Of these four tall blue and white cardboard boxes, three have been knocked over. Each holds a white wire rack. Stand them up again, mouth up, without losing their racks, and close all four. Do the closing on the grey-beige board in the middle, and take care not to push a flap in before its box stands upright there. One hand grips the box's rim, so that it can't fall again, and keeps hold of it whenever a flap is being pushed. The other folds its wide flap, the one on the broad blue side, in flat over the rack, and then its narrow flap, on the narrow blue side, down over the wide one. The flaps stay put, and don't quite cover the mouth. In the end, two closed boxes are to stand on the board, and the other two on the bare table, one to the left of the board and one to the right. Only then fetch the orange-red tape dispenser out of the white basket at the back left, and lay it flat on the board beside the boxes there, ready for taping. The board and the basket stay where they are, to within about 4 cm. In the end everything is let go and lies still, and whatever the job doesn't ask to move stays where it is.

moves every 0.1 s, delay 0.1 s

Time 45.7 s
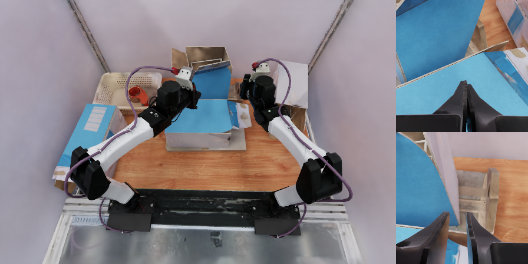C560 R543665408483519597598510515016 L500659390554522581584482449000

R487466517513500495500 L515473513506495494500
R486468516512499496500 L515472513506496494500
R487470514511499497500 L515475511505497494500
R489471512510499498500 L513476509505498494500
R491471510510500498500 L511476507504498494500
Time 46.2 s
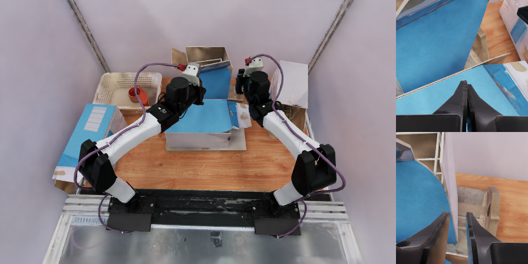C560 R540662414482514597598503518016 L505658394550521584586483452000

R490473509509500499500 L511476506505498494500
R490476508508500499500 L511474506505499494500
R489477509507500500500 L512476507504499494500
R491478508507500500500 L510477506504499494500
R493478506507500500500 L508478504504499494500
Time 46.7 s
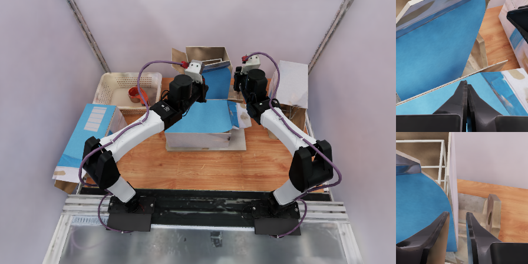C560 R537661417482512598598501518016 L507656396550520584586482453000

R495477503507500500500 L506481502504499495500
R496476502507500501500 L506481501504500495500
R496477502506500501500 L506481501504500495500
R495477502506500501500 L506481501504500495500
R496479502506500501500 L505482501503500495500
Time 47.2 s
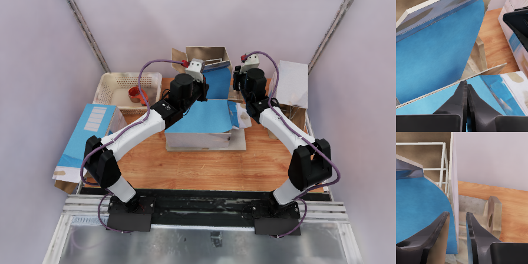C560 R537659417481511598598501519016 L508655397550519585586482453000

R497487501504500500500 L503486501503499496500
R500496501 L501492501
hold
hold
L500502500
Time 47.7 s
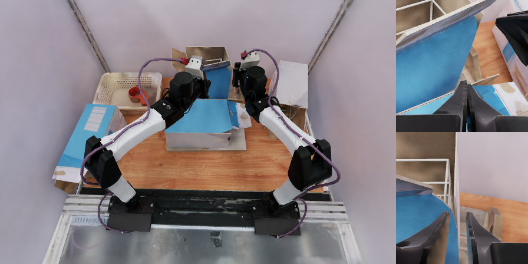C560 R536655418481506598598500519016 L509650397550514585586480453000

L500502500
R500502500 L500502500
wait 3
R497503508
R493505516500499500500
R492507522
R493509523
R496504515
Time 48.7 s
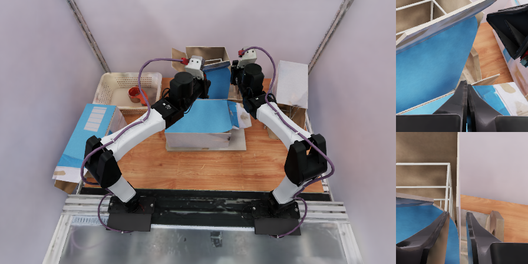C560 R534657423481507598598500519016 L509650397550514586586480453000

R498499513
R500496512
R500495512
R500498512
R499501510
